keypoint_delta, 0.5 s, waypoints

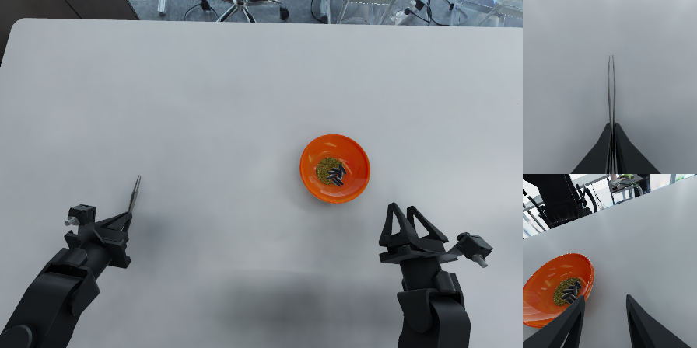R 261 454 26, 2 34 94, 95 29 -12, 40. L -283 509 15, 12 71 70, 99 1 -17, 5. Camera 552, 0 98 21, 100 0 0

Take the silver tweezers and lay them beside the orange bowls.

R466446543440484480411521495 L535437533534491495544500493
